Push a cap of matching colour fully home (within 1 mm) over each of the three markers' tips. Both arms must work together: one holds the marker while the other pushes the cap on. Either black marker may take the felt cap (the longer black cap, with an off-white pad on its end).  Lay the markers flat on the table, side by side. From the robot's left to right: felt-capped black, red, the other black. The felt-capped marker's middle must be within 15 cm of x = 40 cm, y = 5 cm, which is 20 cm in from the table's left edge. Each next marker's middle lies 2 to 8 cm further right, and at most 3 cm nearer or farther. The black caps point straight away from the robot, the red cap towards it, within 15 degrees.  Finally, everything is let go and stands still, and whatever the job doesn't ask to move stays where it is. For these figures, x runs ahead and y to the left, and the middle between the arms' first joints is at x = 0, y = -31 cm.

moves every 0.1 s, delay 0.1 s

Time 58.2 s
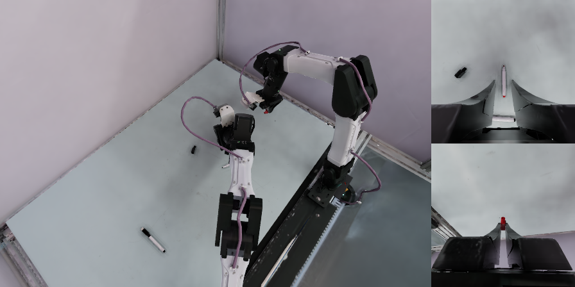C559 R550683403482597482443505582012 L502694380461559571588501548034

L501522500
L502522499
L502518499
L501514499
L502511499
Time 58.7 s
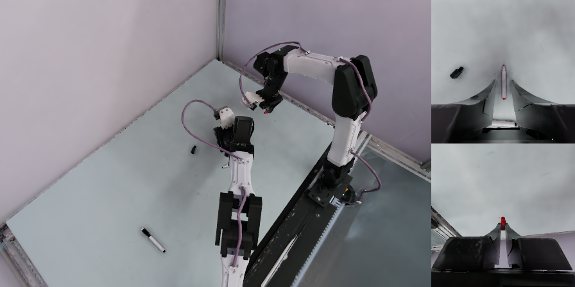C559 R550683403482597482443505582012 L502697380461559571588501548034

L501511499
L501512499
L501512498
L501511498
L501508498
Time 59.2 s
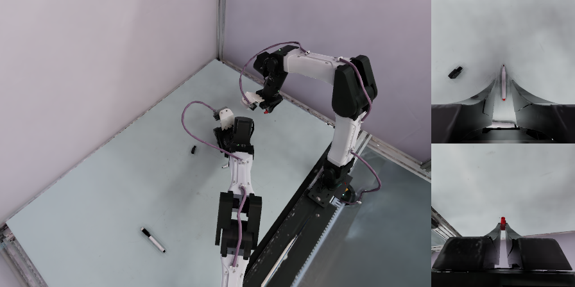C559 R550683403482597482443505582012 L502698380461558571588500548034

L502503500
L502499501
L501499500501500500465
L501499500500500500465
L501499500500500500477
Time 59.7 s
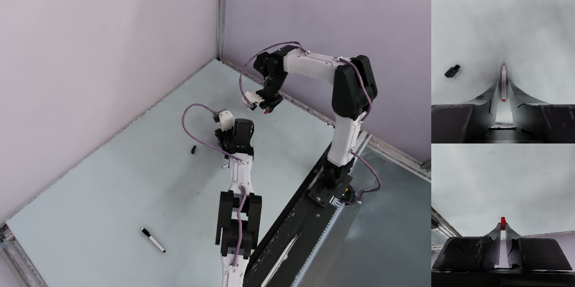C559 R550683403482597482443505582012 L502700380460558571587499549015

L500498500500500500492
L500498500500500500492
L500498500500500500492
L500498500
L500497500
L500494500
L500490500
L500483500
L500476500
R495497493500495500490 L500469498501501495492
R490494485500491500490 L501462497503502490492
R483489475500487500490 L500453490505504485492
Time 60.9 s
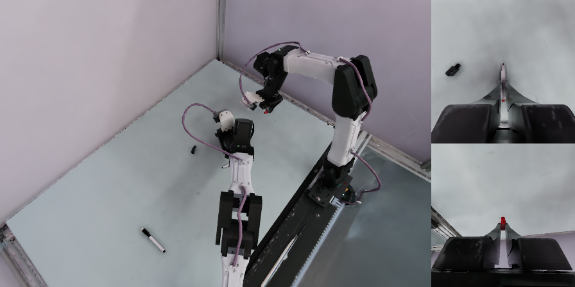C559 R550683403483597482442505582012 L503700379461561570587499549008

R476485465500483500490 L500445482507505480492
R478483466500483501490 L497446482508504481492
R479482465500484501490 L493448480510503481492
R479483465500485500490 L494455478511503481492
R476483463500485500490 L496463471509505481492
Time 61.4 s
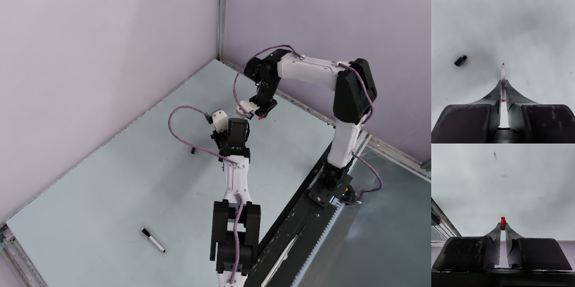C559 R542679393486597479429505570012 L503690371474565572587483547008

R473483460500484500490 L497463471511505480492
R474484460500485500490 L497460473513505480492
R476484461500486500490 L497459473514505480492
R476486460500487500490 L498461472514506480492
R476487460500487500490 L498464472514506480492
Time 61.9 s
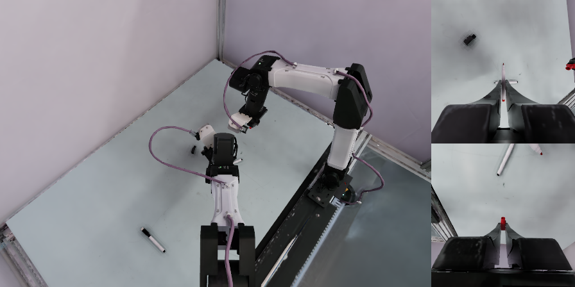C559 R531674379490597477416504554012 L501686355489566574582464544008

R476490460499488499490 L498467471514507481492
R476493460499487498490 L499469470514507481492
R476497459499487497490 L499470469515508481492
R476503459498488496490 L500471469515508481492
R477508459498488495490 L500472468515509482492
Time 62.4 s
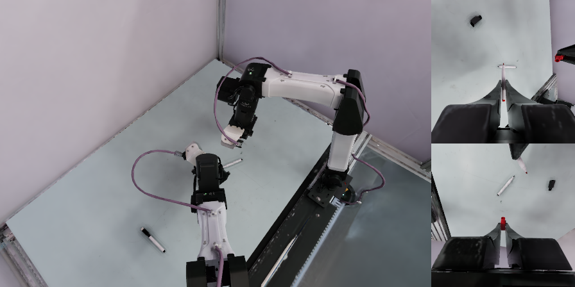C559 R518668363492597477406500535012 L499683338507560579572442538008

R477509460498488495490 L500472468515509482492
R477509460499488496490 L501473468515510483492
R477511459499487496490 L501475467515510483492
R477514458499487496490 L501477465515511483492
R478515459499487496490 L502479464515512484492
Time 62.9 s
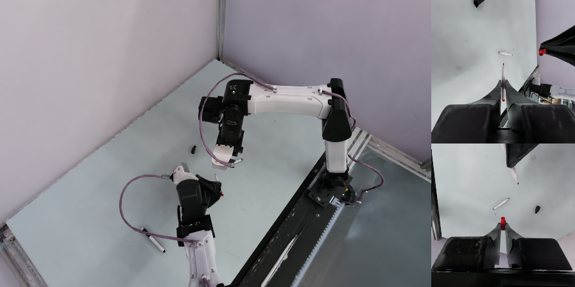C559 R509669350496597476402501520012 L497682326520552583561427531008

R479519460499487496490 L502480463516513484492
R480520459499486496490 L502480463516513485492
R481521460499486496490 L503482463516514485492
R488518471500490497490 L504480475514512490492
R492519473500491497490 L504482478514512492492
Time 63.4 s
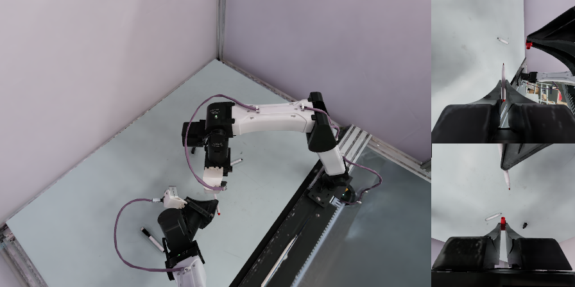C559 R500673336501597476400502504012 L495682311534539586546414521008

R494519477500492497490 L504486479513511494492
R492520476500492498490 L502492476511510494492
R491521476500492498490 L501496477509509494492
R492519480500493498490 L503496482508509495492
R492516483500495500490 L503498488506508497492
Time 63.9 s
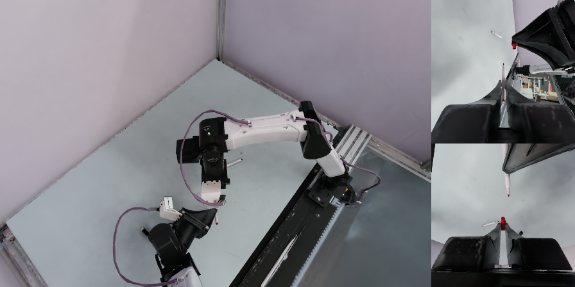C559 R498677328506597476400505496012 L495681305541528587540409511008

R493515486500496500490 L503499492505507498492
R495515487 L502500495505506499492
R497517487 L501501496504505499492
R498518487 L500501497504504500492
R498519487 L500501497504503500492
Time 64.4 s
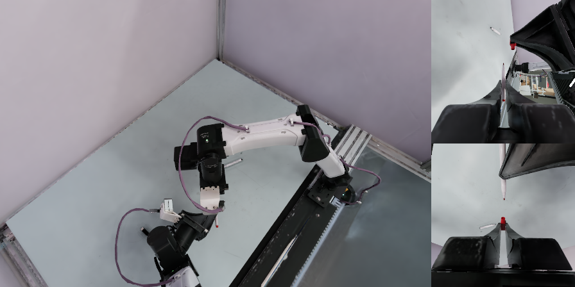C559 R496679325505597476400503493012 L495683304545526586538408508008

R500519489 L499499497504503500492
R501518491500500497490 L500498496504503500492
R503518493500500496490 L500496495504503500492
R503518494500500496490 L501496495504503500492
R504517494500500496490 L501497494503503499492
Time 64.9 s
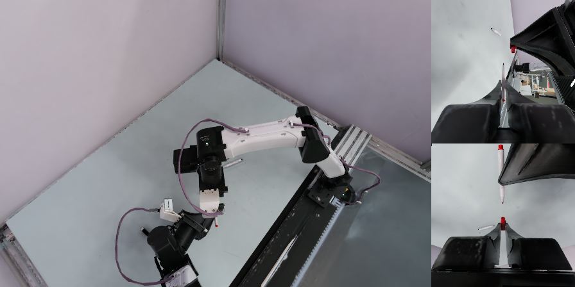C559 R495679323504597476400502492012 L495684304545525586538408507008

R504517494500500496490 L501497494503503499492
R504516495500500496490 L501498495502503499492
R502510496 L502498497501503499492
R500503498 L502499498
hold
